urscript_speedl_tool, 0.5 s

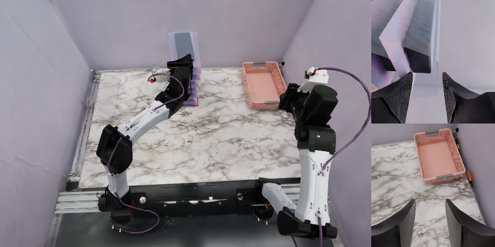R 384 588 448, 14 30 94, 99 0 -15, 43. L 12 615 642, -8 6 100, 1 -100 6, 42. Camera 959, 1 87 49, 100 -1 0

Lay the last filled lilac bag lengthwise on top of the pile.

speedl(in_tool([0.000, 0.000, 0.000, 0.00, 0.00, 0.00]), a=5) # right
rq_move(129) # right
speedl(in_tool([-0.005, 0.002, -0.118, 0.00, 0.00, 0.00]), a=5) # left
rq_move(119) # left
